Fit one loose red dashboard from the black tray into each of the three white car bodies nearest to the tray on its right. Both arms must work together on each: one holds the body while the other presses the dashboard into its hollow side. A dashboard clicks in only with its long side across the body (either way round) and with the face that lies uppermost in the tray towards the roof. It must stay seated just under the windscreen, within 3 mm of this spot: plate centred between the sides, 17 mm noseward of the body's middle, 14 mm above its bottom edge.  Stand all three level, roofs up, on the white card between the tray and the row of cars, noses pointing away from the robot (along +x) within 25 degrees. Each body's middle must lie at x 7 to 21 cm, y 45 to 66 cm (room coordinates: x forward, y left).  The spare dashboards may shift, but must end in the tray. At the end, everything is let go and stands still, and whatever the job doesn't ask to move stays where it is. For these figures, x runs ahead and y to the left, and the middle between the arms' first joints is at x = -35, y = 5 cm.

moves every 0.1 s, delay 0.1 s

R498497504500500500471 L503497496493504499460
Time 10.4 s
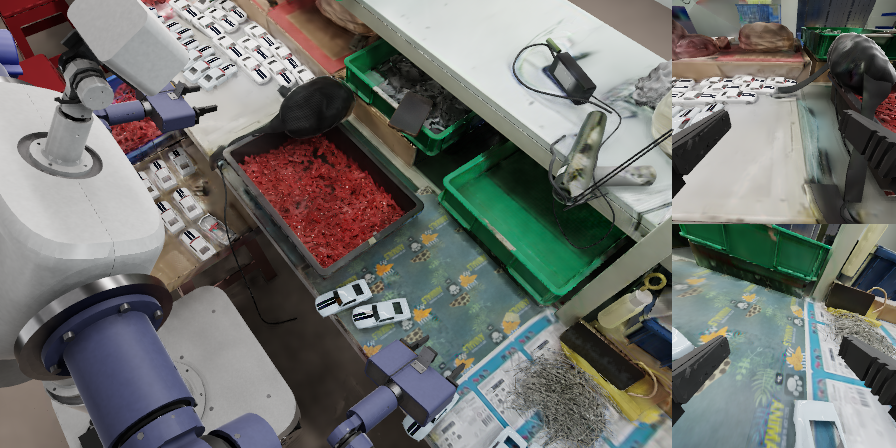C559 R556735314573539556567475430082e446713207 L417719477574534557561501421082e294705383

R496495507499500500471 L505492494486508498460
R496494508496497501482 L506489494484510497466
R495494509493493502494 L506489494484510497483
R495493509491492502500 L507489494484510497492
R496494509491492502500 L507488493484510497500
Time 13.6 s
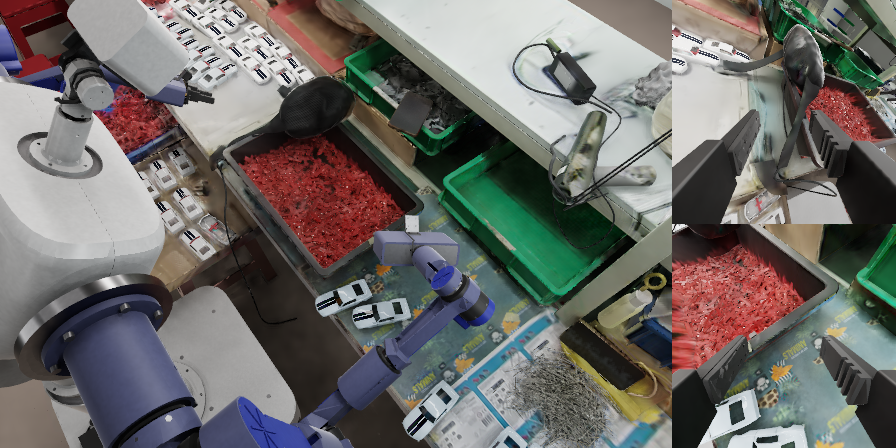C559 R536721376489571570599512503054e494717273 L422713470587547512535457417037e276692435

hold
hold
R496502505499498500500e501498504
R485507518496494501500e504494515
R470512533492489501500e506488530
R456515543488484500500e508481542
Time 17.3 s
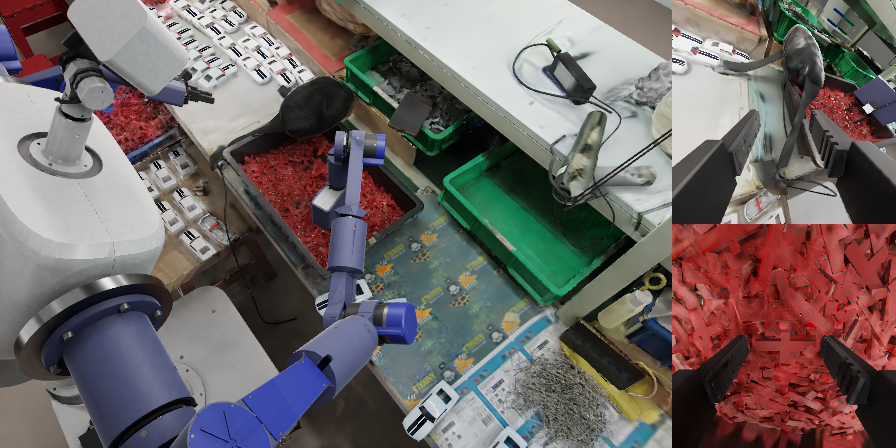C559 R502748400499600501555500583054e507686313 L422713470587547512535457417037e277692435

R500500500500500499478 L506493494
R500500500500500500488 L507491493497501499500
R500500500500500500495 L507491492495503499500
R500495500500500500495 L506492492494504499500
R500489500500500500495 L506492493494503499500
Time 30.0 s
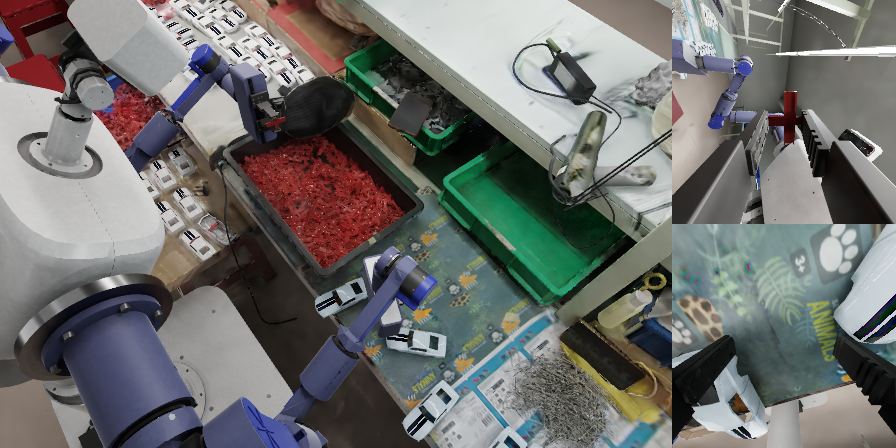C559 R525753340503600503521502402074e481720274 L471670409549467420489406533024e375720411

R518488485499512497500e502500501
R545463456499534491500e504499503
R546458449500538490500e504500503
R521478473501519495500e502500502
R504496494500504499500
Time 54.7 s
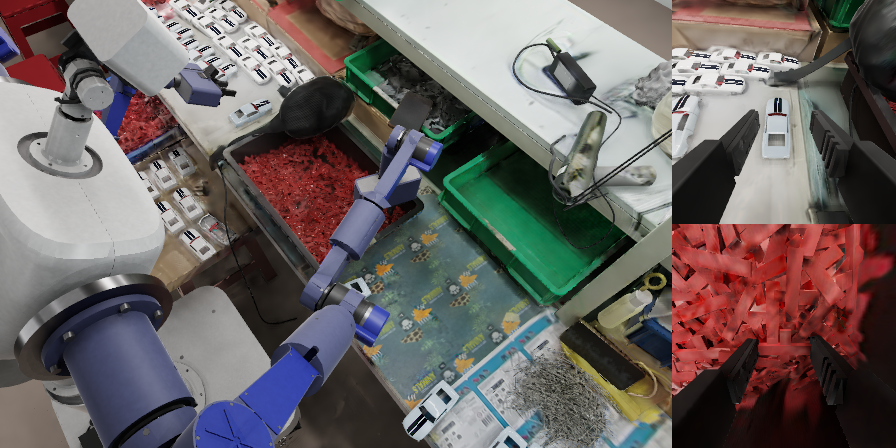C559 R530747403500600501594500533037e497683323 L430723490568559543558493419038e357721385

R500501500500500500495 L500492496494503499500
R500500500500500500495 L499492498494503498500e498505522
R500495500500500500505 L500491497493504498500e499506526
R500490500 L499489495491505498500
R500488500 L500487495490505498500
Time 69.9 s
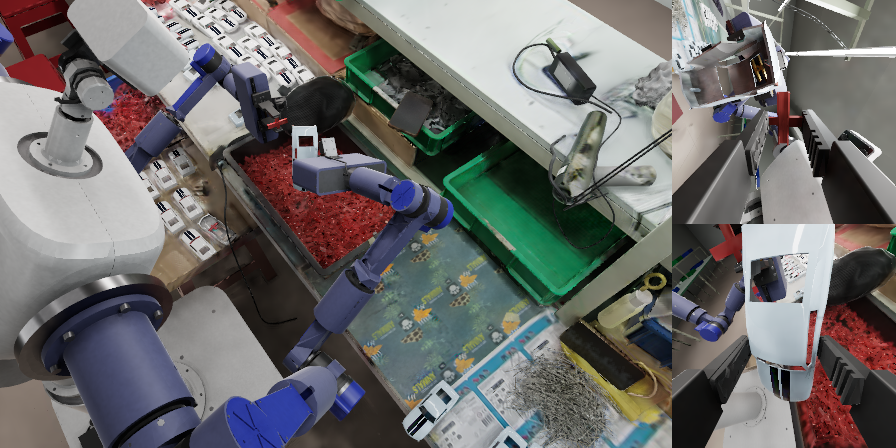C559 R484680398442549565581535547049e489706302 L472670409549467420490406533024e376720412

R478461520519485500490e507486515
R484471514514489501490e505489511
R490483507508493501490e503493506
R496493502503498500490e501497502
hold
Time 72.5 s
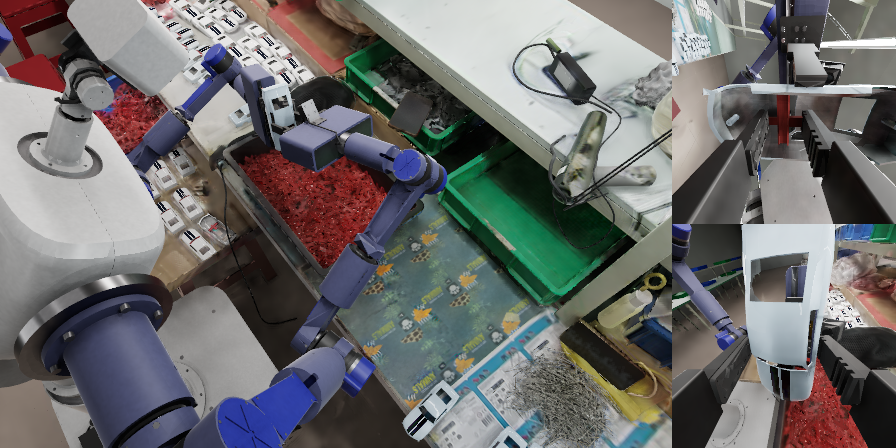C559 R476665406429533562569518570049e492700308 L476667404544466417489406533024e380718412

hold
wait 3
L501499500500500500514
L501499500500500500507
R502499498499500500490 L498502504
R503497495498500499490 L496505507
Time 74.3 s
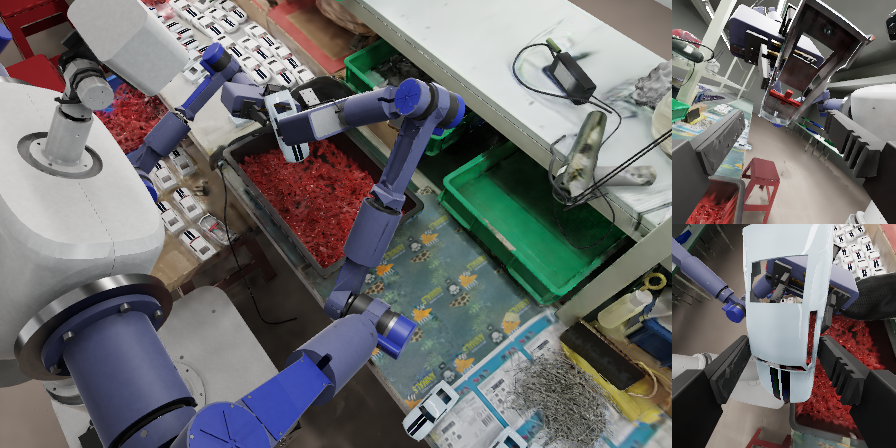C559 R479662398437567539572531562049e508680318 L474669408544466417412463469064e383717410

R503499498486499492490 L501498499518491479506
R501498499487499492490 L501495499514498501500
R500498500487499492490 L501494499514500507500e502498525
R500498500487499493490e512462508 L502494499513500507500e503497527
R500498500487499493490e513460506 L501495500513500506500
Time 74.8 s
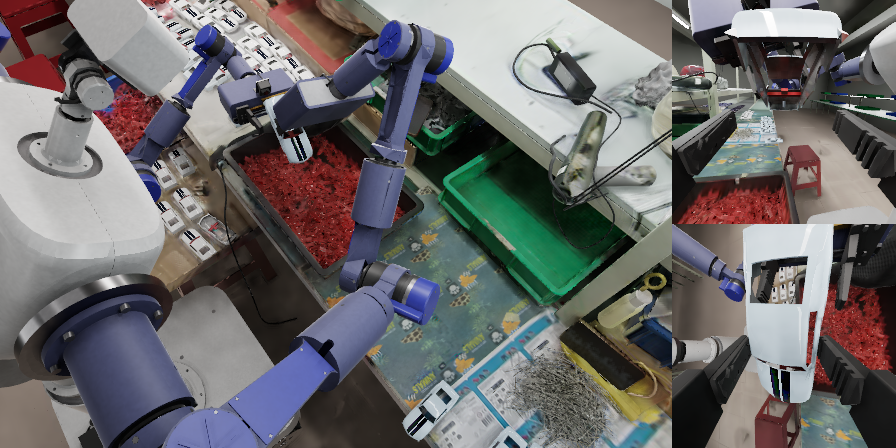C559 R479661398447582519575536555049e514664324 L474667407546483413411494455073e385716415

R502499500488499493490 L501495500512501506500
R500499500492499495490 L501496500508500504500
R499498500493499496490 L501496500508500503500
R500499499491500495490e504470503 L501497499509500504500
R500498499491500495490e505467503 L501496500509500504500
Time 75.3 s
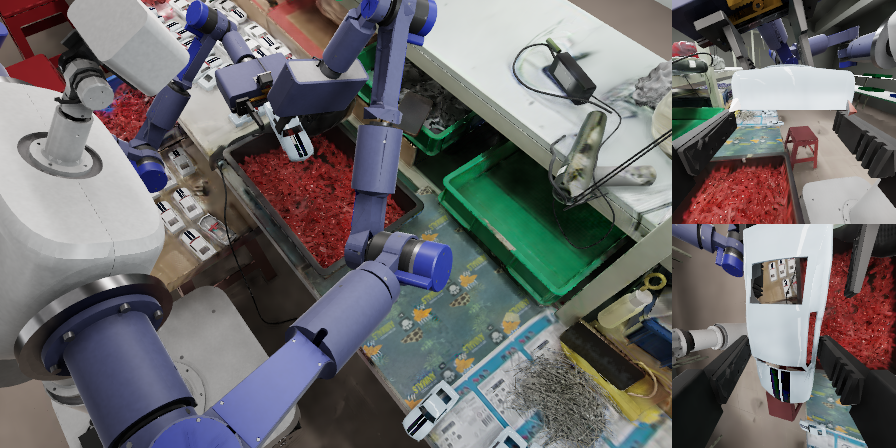C559 R479661398455589502578539549049e515649328 L475665407546503411411494454073e388713424

R501498500496499497490 L500498500505500503500
R501499500497499498490 L500497500504500502500
R500500500495500497490 L500497500506501503500
R500499500494500497490e499476503 L501497500507501504500
R500499500495500497490e500475501 L501497500507500503500
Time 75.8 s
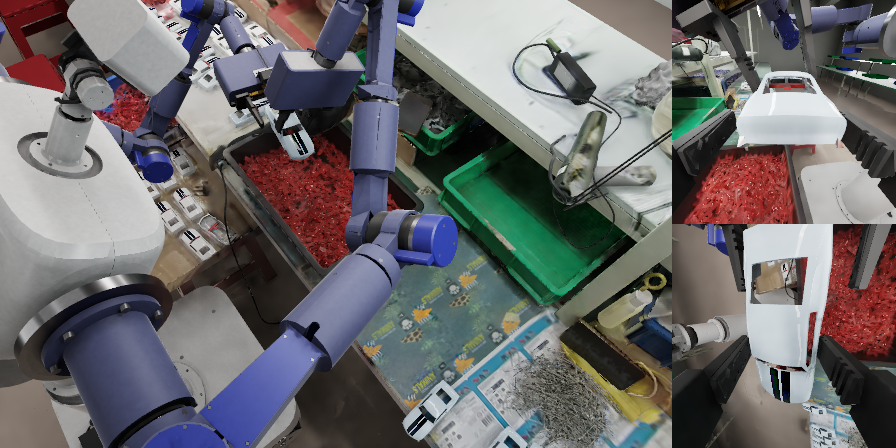C559 R479661398460591492580539545049e515639330 L475664406545516412412493454073e392710431

R501498500496500497490 L501497500507500503500
R500499500495499498490 L501497500507500503500
R499499500495499498490 L500496500507500503500
R499498500496500498490e496482502 L500497500506500503500
R500498501497500498490e497481501 L501497500507500503500
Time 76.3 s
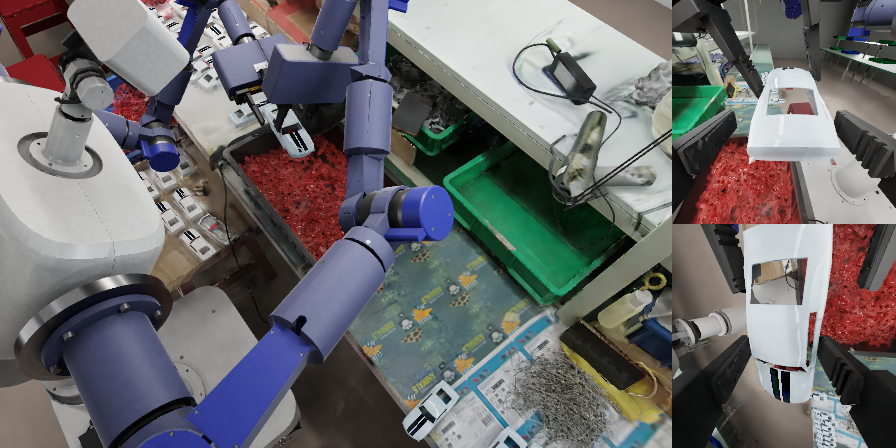C559 R479660397464592484581540542049e513630331 L475662406543530415412494453073e396705436

R501498501497500498490 L501497500507500504500
R500499500497500498490 L500496500506500503500
L500498500503500501500
hold
hold
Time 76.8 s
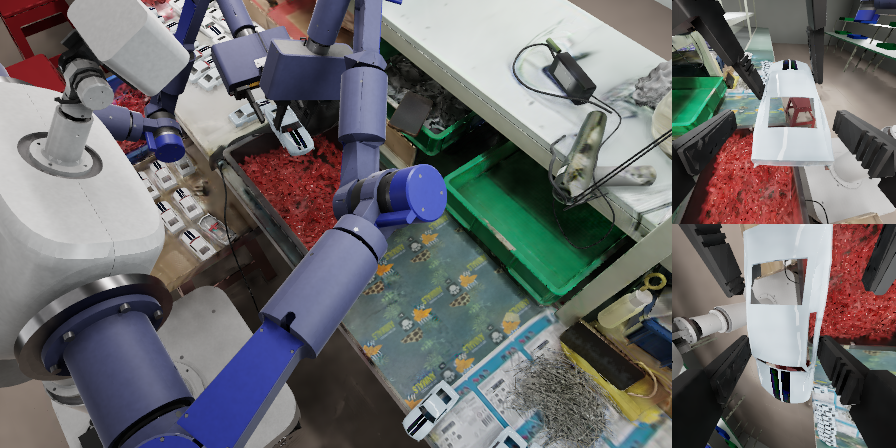C559 R479660398466592480583539541049e511625332 L476661406542539418412494453073e399701440

hold
L500500500500500500467
L500499500500500500467
L500500500500500500479
L501500500500500500490
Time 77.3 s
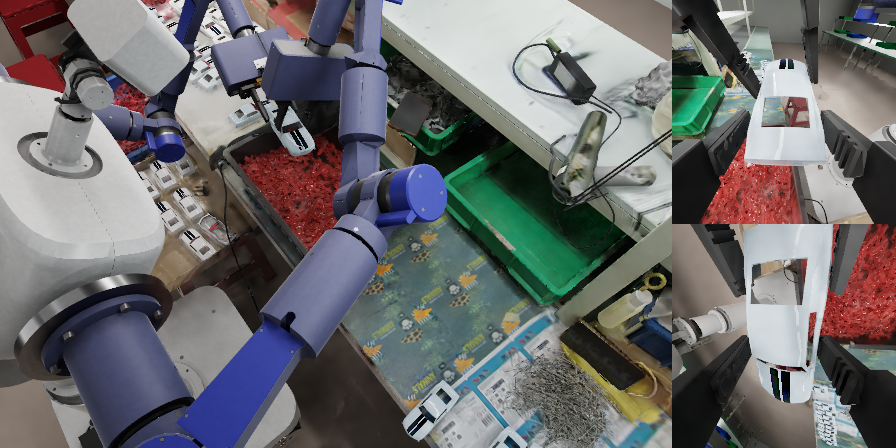C559 R480660398467592480583539540049e511625332 L475661406541539418412494453051e399701440

L501500500500500500490
L500499500500500500490
R500499500500500500534
R500499500501500500534
R500500501500500500523e503493497
R500500500500500500507e502492498
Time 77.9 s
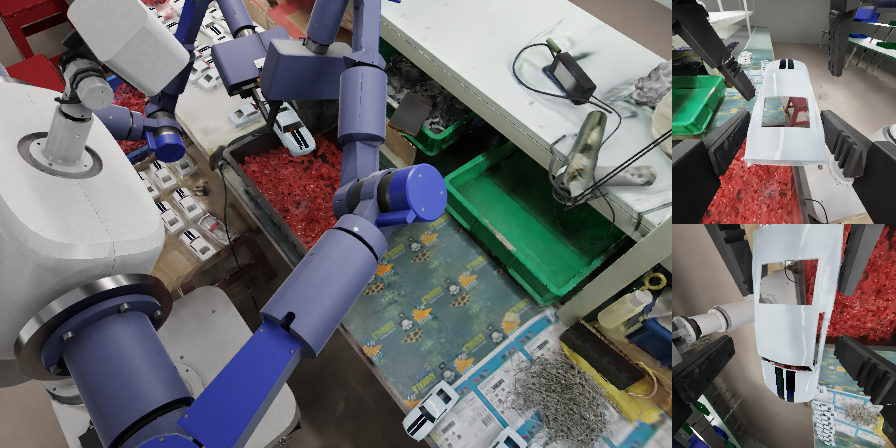C559 R479660398467592480582539541078e511624332 L475661406541539418412494453051e399701440

hold
hold
hold
hold
hold
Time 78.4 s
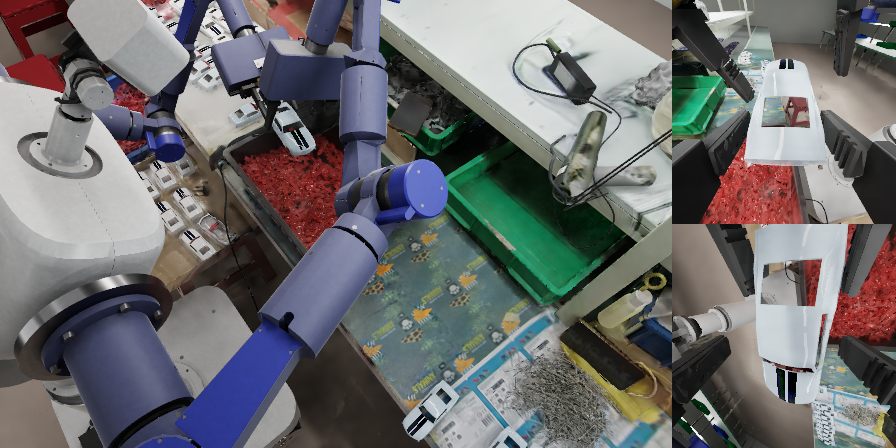C559 R479660398467592480582539542081e511623332 L475661406541539418412494453051e399701440

hold
R509489494e506495496
R524469481e516486488
R528464478e519484486
R515481488e510491492
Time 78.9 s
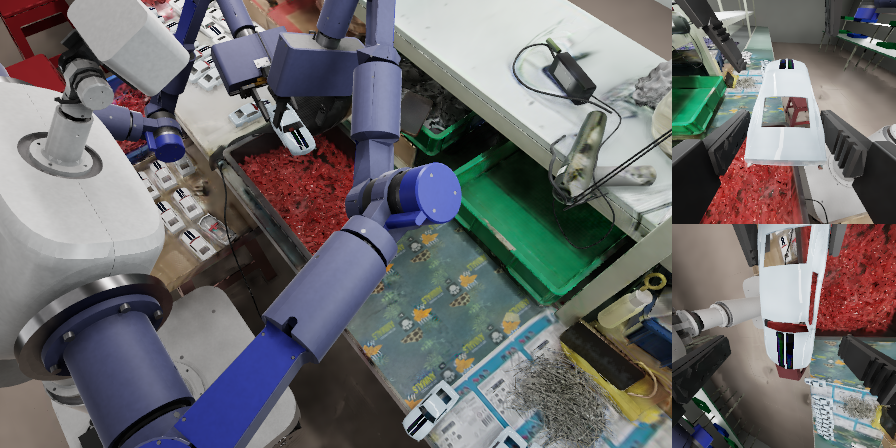C559 R485652393467592480582539541081e515620329 L475661406541539418412494453051e399701440

R503496497
hold
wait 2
L501502502500499500490e499501499
L504506509499494500490e494506497
L507510518498488501490e488512493
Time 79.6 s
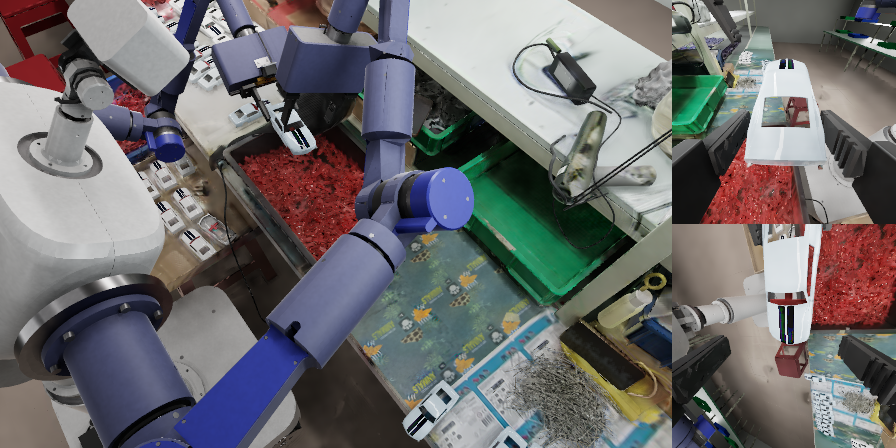C559 R488649391467592480582539541081e517618327 L476662407543539419413494451051e398702440

L509516527497483502490e483517488
L509521537496478501490e477521484
L506527547496473502490e470525480
L499531558496469503490e466525477
L490534567497466503490e462525474
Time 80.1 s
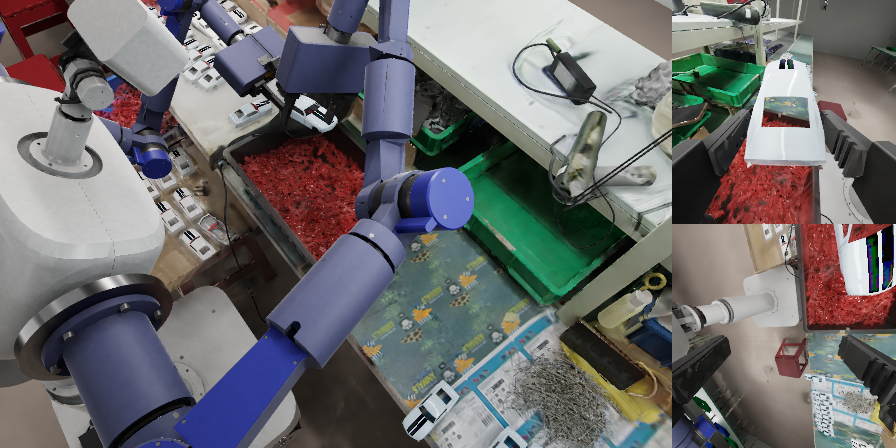C559 R488649391467592480582539541081e517618327 L480672426571537439439488422051e387711432

L478537574498464503490e459524472
L465539579499463504490e457521470
L451538580500463505490e456517470
L439535578502464505490e456514470
L429531572503466506490e457510471
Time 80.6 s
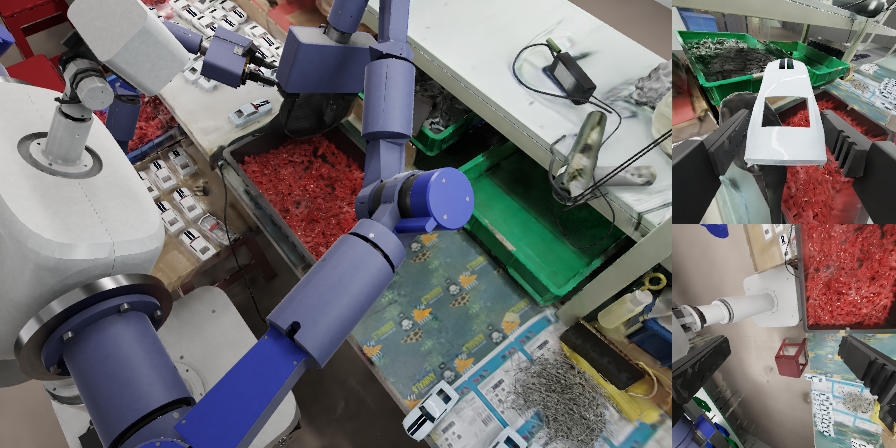C559 R488649391467592480582539541081e517618327 L463690467591541496502485401051e366722418

L422525564504468506490e460507472
L422518554505472506490e463504474
L427512543505476506490e468502477
L437506532505480505490e473500481
L452503521505486504490e480499484
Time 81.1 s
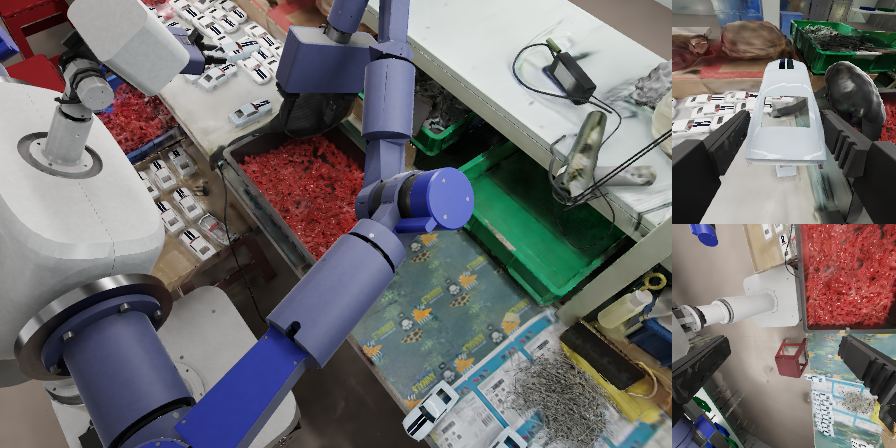C559 R488649391467592480582539541081e517618327 L425699497576547545552496415051e348725406

L471502511503492502490e488499490
L489501504501497501490e495500497
hold
hold
hold
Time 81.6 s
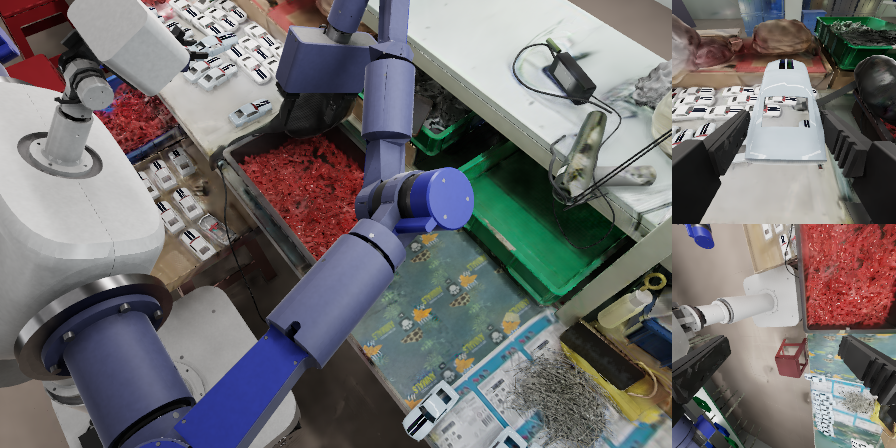C559 R488649391467592480582539541081e517618327 L414700501569548554561501421051e342725401

hold
L502505501e499500498
L508518503500502500490e494499492
L513536504501504500490e488498484
L514553504501504500490e483496476
L509567502e481494473
L502574500e480493471
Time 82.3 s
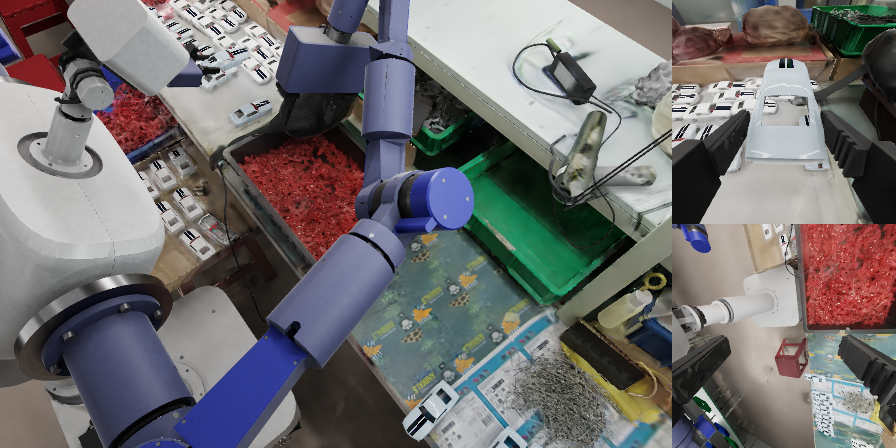C559 R488649391467592480582539541081e517618327 L419717504572547552557503418051e337724395

L493576497499499500490e481492472
L486570494499497500490e483491475
L483556493499496500490e486492480
L488534495e492495488
L495513498e497498496
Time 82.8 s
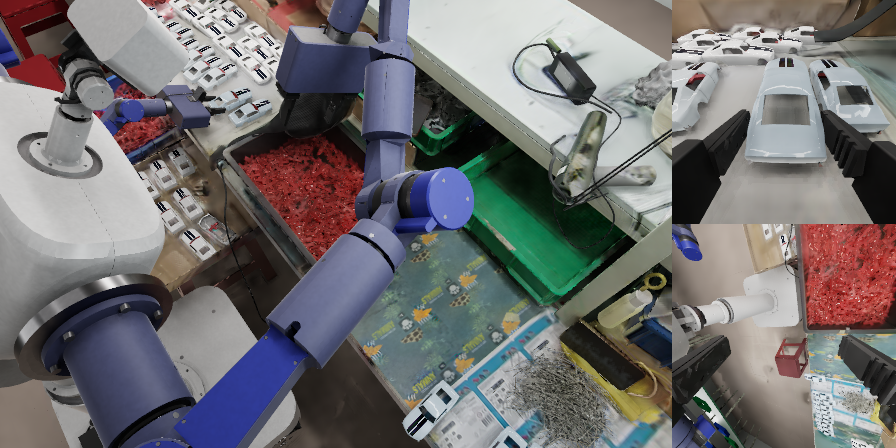C559 R488649391467592480582539541081e517618327 L415750502570547553560502420051e329720383

L499502500
hold
hold
hold
R500500500500500500471 L500500500500500500515
R500499500500500500471 L500500500500500500515
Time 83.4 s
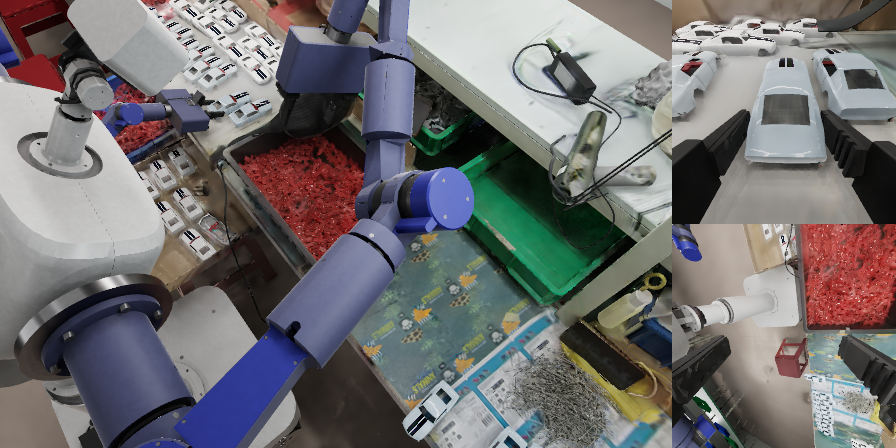C559 R488649391467592480582539541076e517618327 L414752501570547554560502420054e328720382

R500499500500500500483 L500500500500500500508
R500500500500500500495e501495498
Re501495498
hold
hold
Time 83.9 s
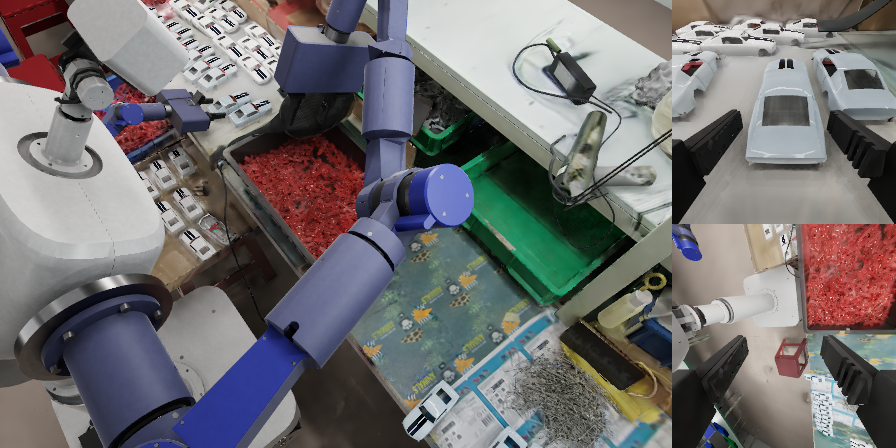C559 R487649391467592480582539542054e517617327 L414752502570547554560502420064e328720382

hold
hold
L500484500e500500501
L499449499e495501507
L495425496e490501512
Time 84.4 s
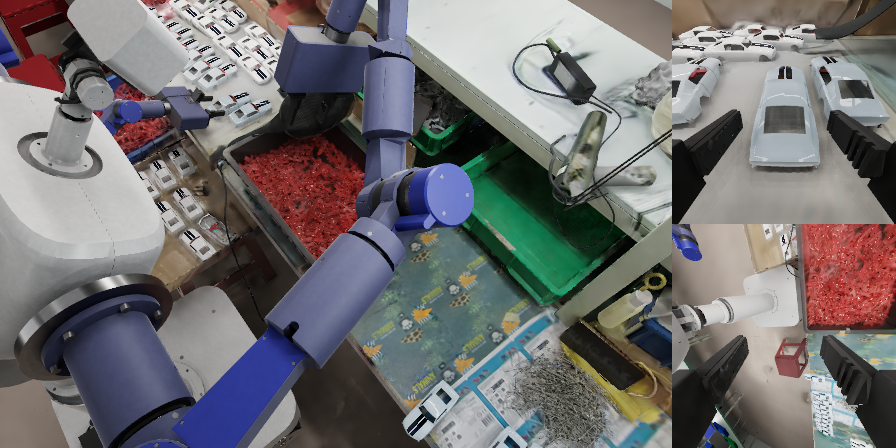C559 R487649391467592480582539542054e517617327 L414746501570547553560501420064e328720382

L492439495e492501511
L495474497e496500505
L498496499
hold
hold
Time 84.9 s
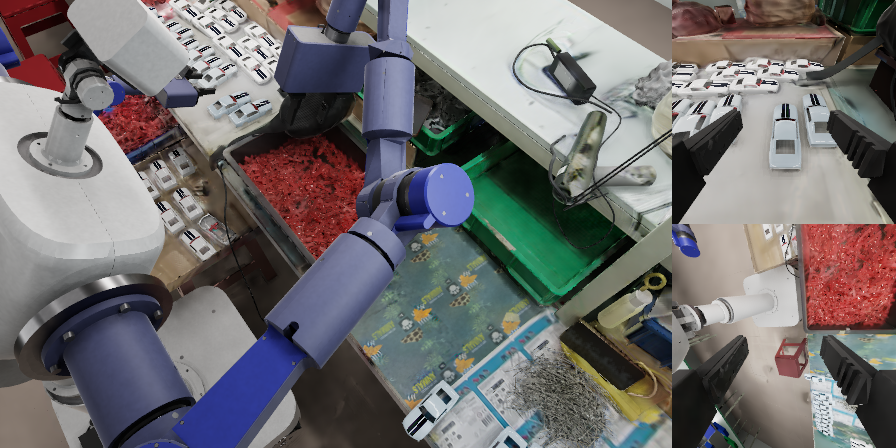C559 R487649391467592480582539542054e518618327 L412727500570547554560502420064e326720385

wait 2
R505512504501501499500e502506499
R519544513503504496500e509523496
R535585520505508491500e517545491
R546618520506508487500e520563485
R549636513507505485500e517573479
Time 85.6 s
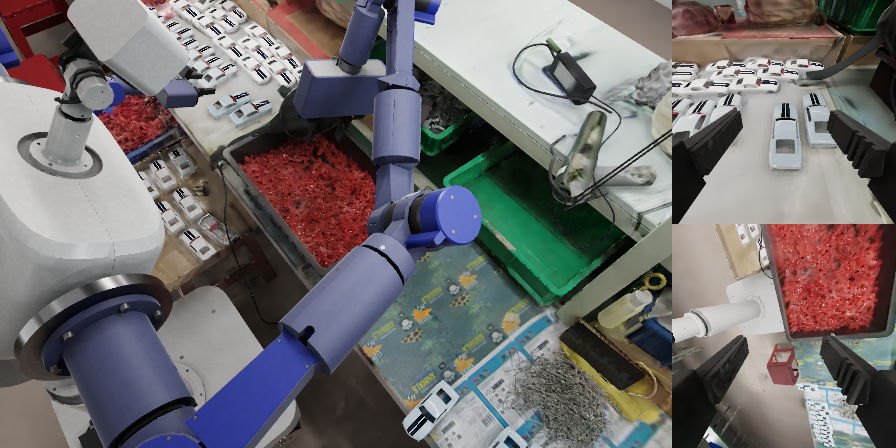C559 R497674398475596488589528537054e522630324 L412727500570547554560502420064e325720385

R544638503507502485500e513575474
R533625493506499486500e508568472
R520598489505496489500e503554475
R509560491503496493500e500534483
R502523495e500513493
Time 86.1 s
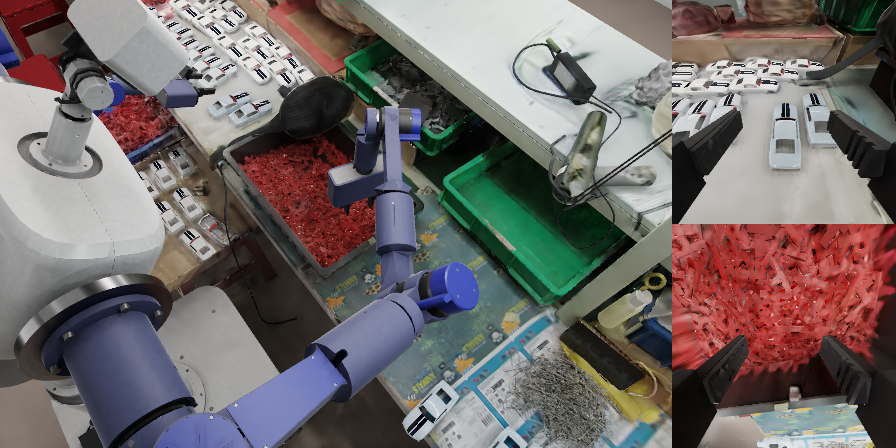C559 R515734398498600500592502538054e527662312 L412727500570547554560502420064e325720385

R500504499
hold
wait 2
R501508500e498503500
R504525500500501501500e496510499
R504528499e495511499
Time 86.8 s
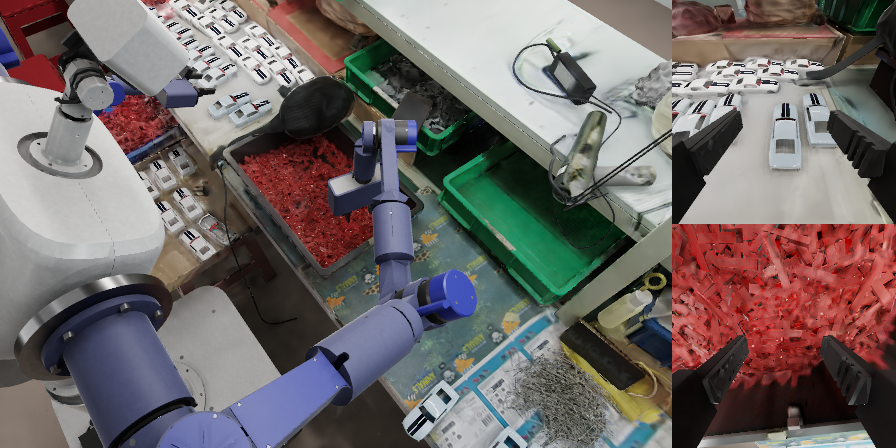C559 R516740397499600501592500539054e527665311 L412727500570547554560502420064e325720385

R501515499e497506499
R500503500
hold
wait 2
R499503499e499502500
R497508499e498504499
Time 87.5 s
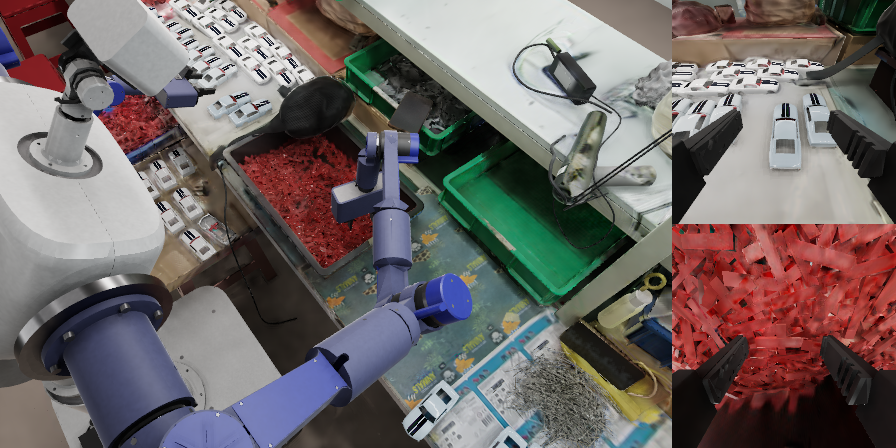C559 R517746397499600500592501538054e526668310 L412727500570547554560502420064e325720385

R497509499e498504499
R499504499e499502500
hold
hold
hold
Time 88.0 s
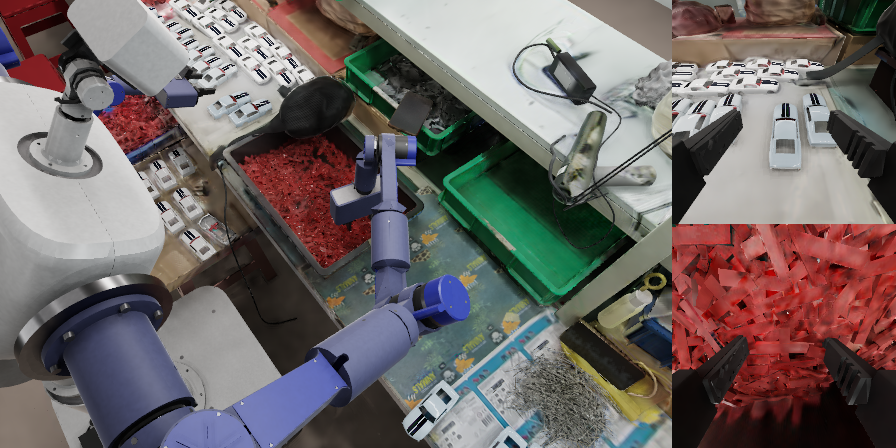C559 R516747397499600500592501538054e525669310 L412727500570547554560502420064e325720385

hold
R499502500 L503496497500500500471
R499502501 L505493494500500500471
R500502500500500500478 L506492491493504499483
R500501500500500500478 L506492491485507498495
R500502498500500499488 L506491492484509497500
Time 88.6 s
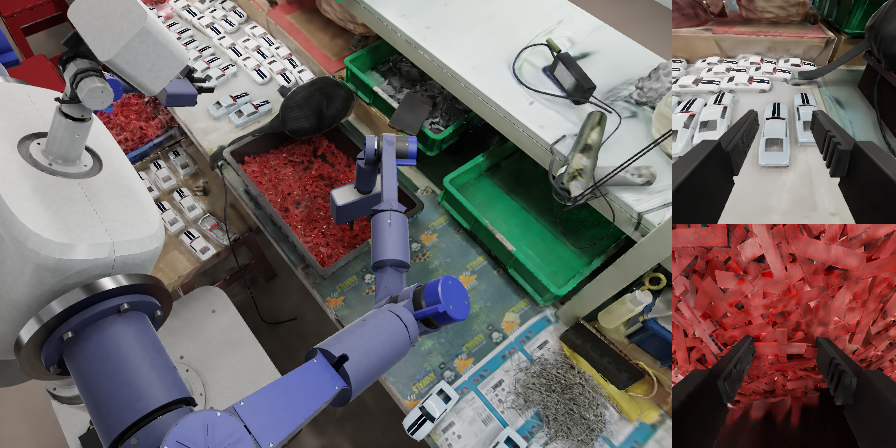C559 R516747397499600501593501538040e525669310 L414725496572551547557494418039e326721389

R500500499500500500495 L506490492484510497500
R500495499500500500495 L506490493484509497500
R500490499500500500495 L506490493485509497500
R500488499500500500505 L506491492484509497500
R500487500 L506490492484509497500
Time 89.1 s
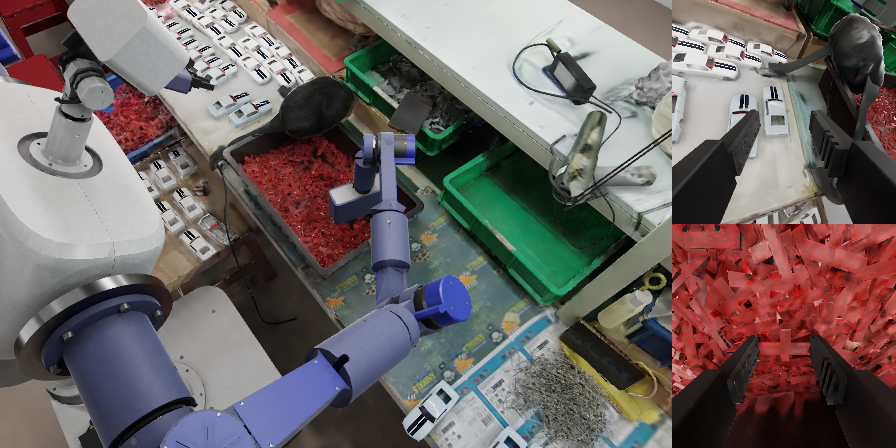C559 R516746396499600501592500539037e526668309 L417721492581556517542466416037e324723412

R500487500 L506490493484510497500
R501487501 L506490493484510497500
R497489502507500504500 L506489493484509497500
R492491503514499508500 L506490492484509497500
R492493502516499510500 L506490492484509496500
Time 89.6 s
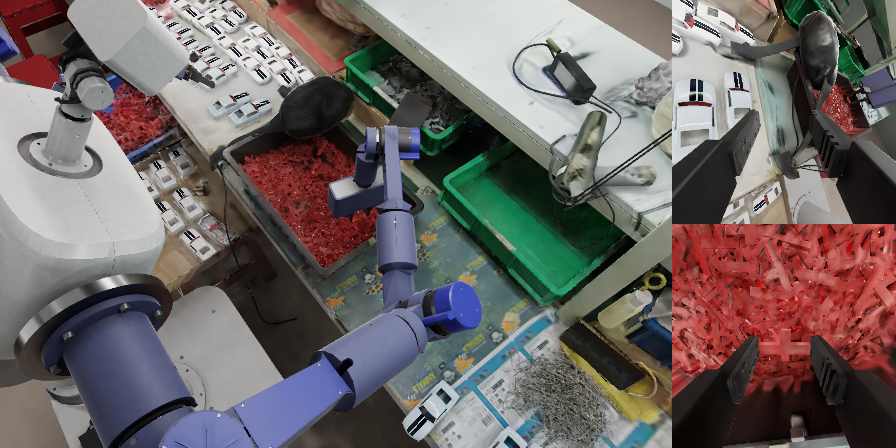C559 R514739397495600508592501539037e529668306 L420716487584553486526439426037e326722429

R491492503516499510500 L506490492484509496500
R495496500509500505500 L503493496491505498500
L501497500
hold
hold
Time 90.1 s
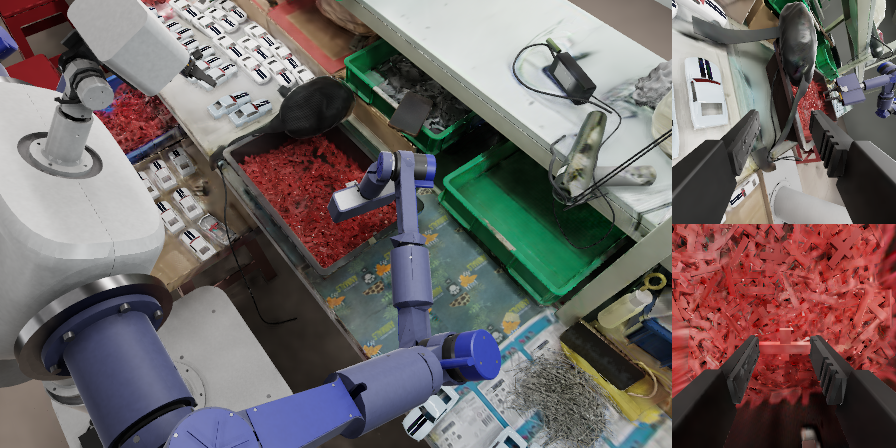C559 R512736398486596524591503540036e534674294 L422713485584546470517426435037e330721437

hold
R490496505503499502500e497505499
R463482516509496508500e490517499
R434461527517494514500e480530499
R418437532525493519500e471541497
R422417527530495521500e464546494
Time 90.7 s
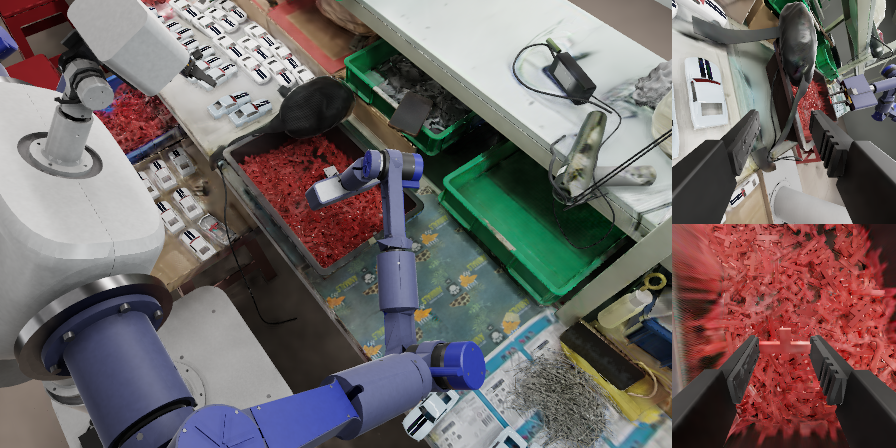C559 R493724406470587540588508547036e528683293 L422713485584546470517426435037e330721437

R439405517531498521500e459546492
R463404507530501519500e457542491
R484415498527504515500e460536490
R497435492521506511500e468527491
R502461492512504506500e480516494
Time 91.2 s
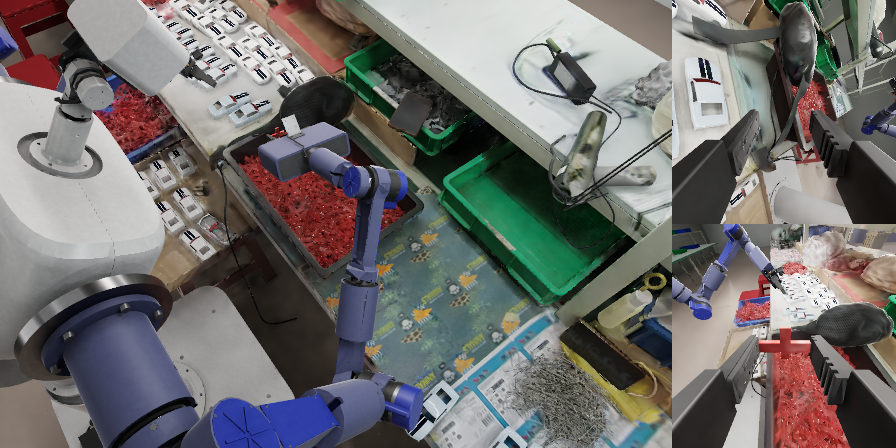C559 R471678411450541576585509552037e509703290 L422713485584546470517426435037e330721437

R502486496504502502500e492506498
R500497499
R500500500
hold
hold
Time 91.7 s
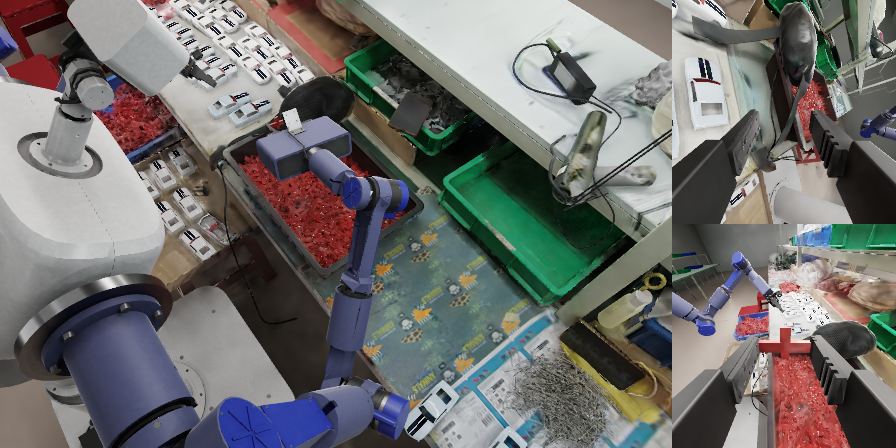C559 R472671410451534580586508550037e505706288 L422713485584546470517426435037e331721436

L510498490496502498500e506501498
L535493465484506494500e523505491
L563481433470511490500e544508481
L579462408460517488500e560507472
L581443394456523488500e569503468
L570429393457527489500e570497465
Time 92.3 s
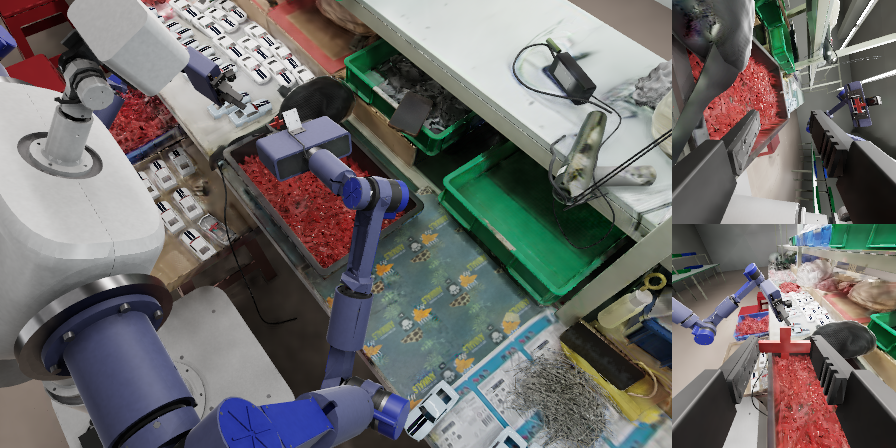C559 R472671410451534580586508550037e505706288 L448702453578512439497403477037e348723428

L553425403462527492500e563492466
L534434424471524495500e549490472
L518457454483516497500e530492483
L506483483493506499500e512496493
L501497497
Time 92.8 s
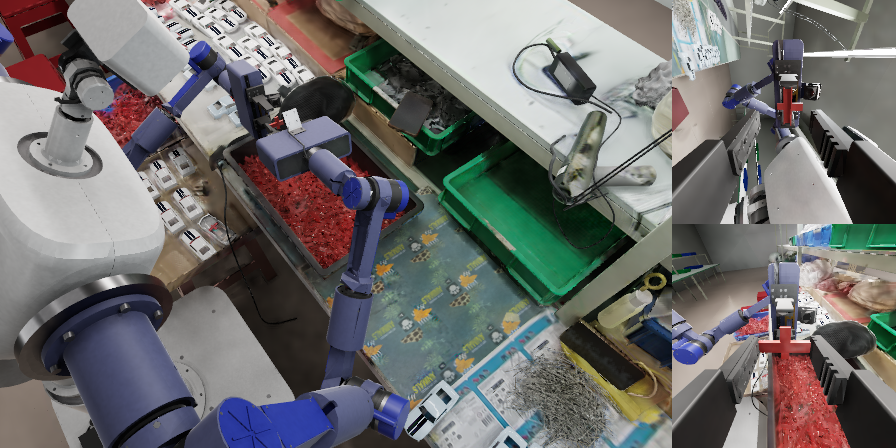C559 R472671410451534580586508550037e505706288 L469673415550467420490406532037e374720415

hold
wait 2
L504497495e503499498
L511492484e506498491
L512492481e507498489
L506496490e503499494
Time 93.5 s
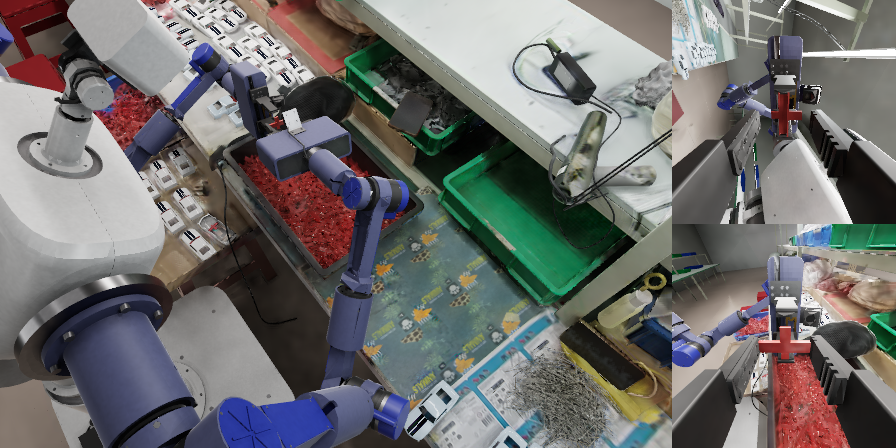C559 R472671410451534580586508550037e505706288 L472671411549466420490406533037e375720413

L501499498
hold
hold
hold
L500500500500500500479
L500500500500500500479
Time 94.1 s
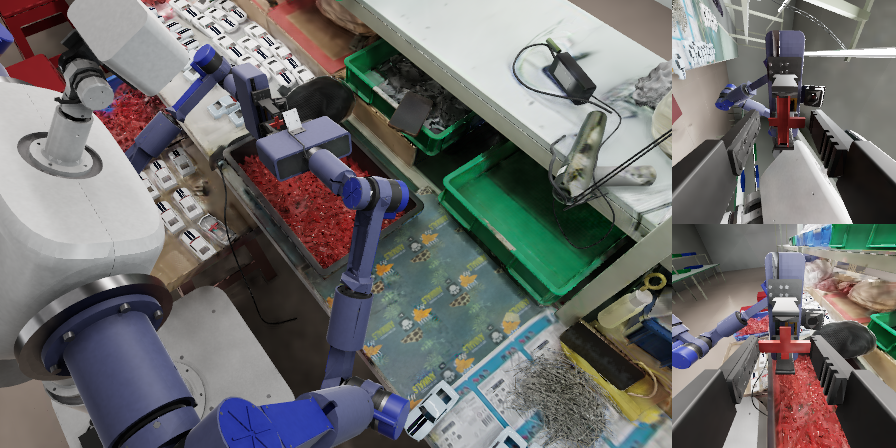C559 R472671410451534580586508550037e505706288 L473670409549466420490406533032e376720411

L500500500500500500489
L500500500500500500493
L500500500500500500493
L500500500500500500493
R499500500500500500538
R500500500500500500538
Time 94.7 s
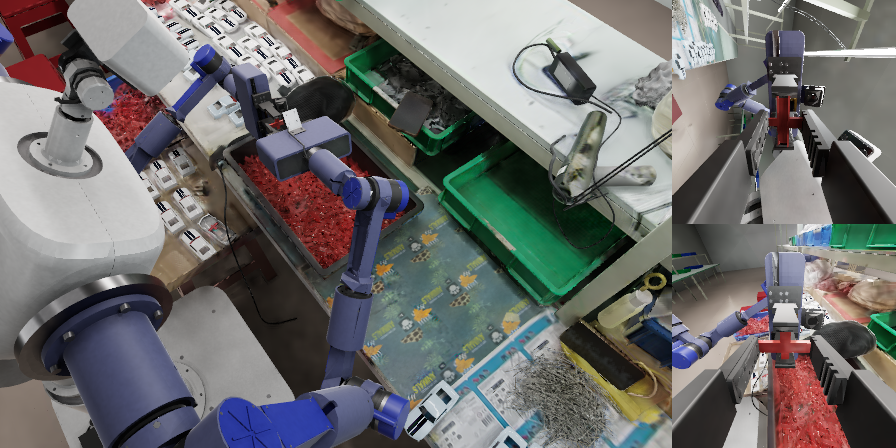C559 R472671410451534580586508550042e505706288 L473670409549466420490406533024e376720411

R500500500500500500526
R500500500500500500509
hold
hold
R508508496498502501500e500503494
R532530484491507504500e501509478
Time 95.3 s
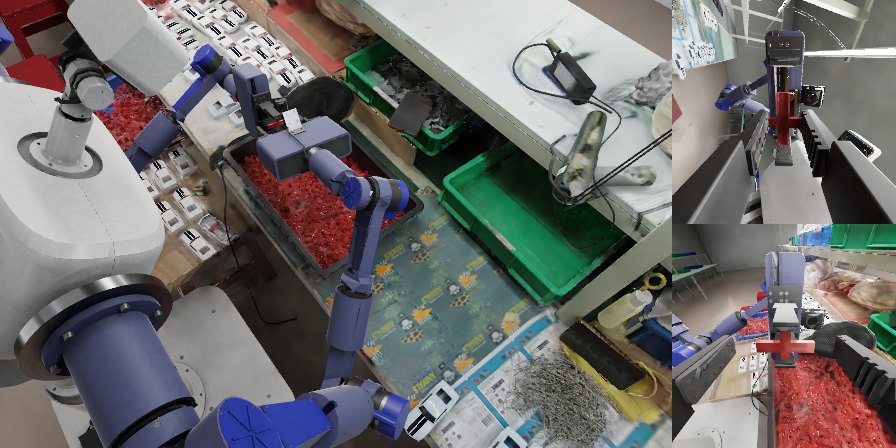C559 R472671410451534580587509549074e505707286 L473670409549466420490406533024e376720411

R561558464482515507500e502516457
R583583439475523508500e502520436
R593599411469528508500e501519419
R555562440480517505500e501509449
R552561425478518504500e500504445
